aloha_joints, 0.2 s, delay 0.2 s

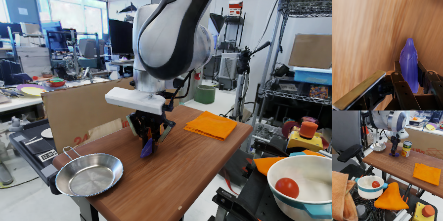R joints 10 37 0 -117 -1 154 84, 578 107 19, 0 0 -100, 96 30 0, 26. Camera 261 417 303, 60 -71 -36, -75 -66 5
[0.177, 0.649, -0.001, -2.037, -0.018, 2.692, 1.466, 0.30]

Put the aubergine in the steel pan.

[0.177, 0.643, 0.000, -2.045, -0.019, 2.694, 1.466, 0.00]
